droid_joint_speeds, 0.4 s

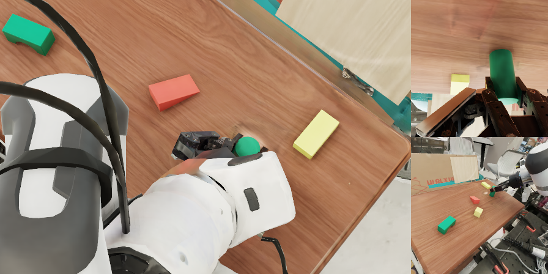R joints -73 52 52 -141 11 206 -68, 562 -132 44, 63 16 -76, -23 97 2, 30. Camera 349 -262 744, 26 24 -94, 69 -73 0

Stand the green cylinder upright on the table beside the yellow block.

[-0.01, 0.02, 0.02, 0.00, 0.03, 0.00, -0.04, 1.00]
